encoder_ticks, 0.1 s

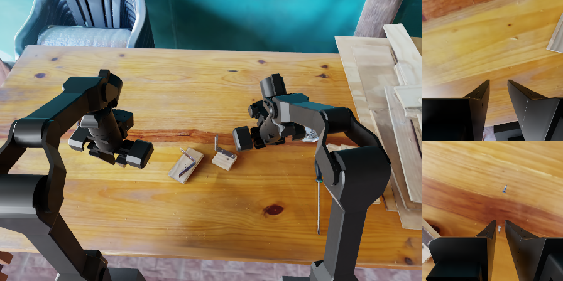R joints 12 115 74 -29 -1 -4, 424 -132 16, 32 10 -94, 28 -96 0, 12. L joints 1 97 69 -62 0 16, 295 237 81, 0 0 -100, -26 -97 0, 25. Camera -115 -11 739, 60 3 -80, 5 -100 0
2190,3358,2887,1717,2032,2005,12,2060,3150,2833,1341,2046,2231,25

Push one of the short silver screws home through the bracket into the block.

2189,3359,2897,1700,2030,2004,13,2060,3150,2833,1341,2046,2231,26
